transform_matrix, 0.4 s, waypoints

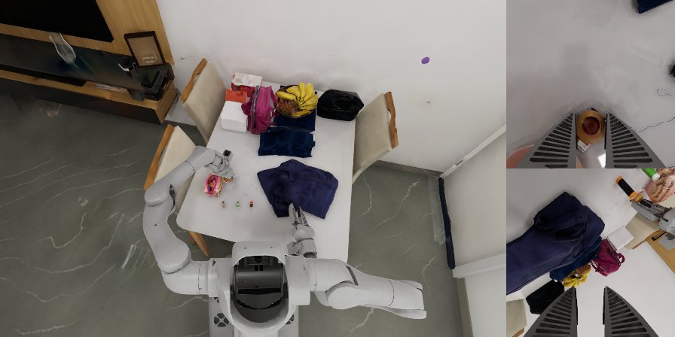R 353 -200 173, 97 9 -23, 6 81 58, 39. L 620 126 30, 30 -14 -95, -41 -91 0, 42. Camera -119 20 1330, 51 -2 -86, -3 -100 1
right matrix: -0.239 0.061 0.969 0.353 0.578 0.811 0.091 -0.200 -0.780 0.582 -0.229 0.173; gripper: 0.039
left matrix: 0.862 -0.412 0.296 0.620 -0.389 -0.911 -0.136 0.126 0.326 0.002 -0.945 0.030; gripper: 0.042

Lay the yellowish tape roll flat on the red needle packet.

right matrix: -0.238 0.060 0.969 0.353 0.577 0.811 0.092 -0.200 -0.781 0.582 -0.228 0.172; gripper: 0.041
left matrix: 0.859 -0.418 0.295 0.621 -0.395 -0.908 -0.139 0.128 0.326 0.004 -0.945 0.031; gripper: 0.057
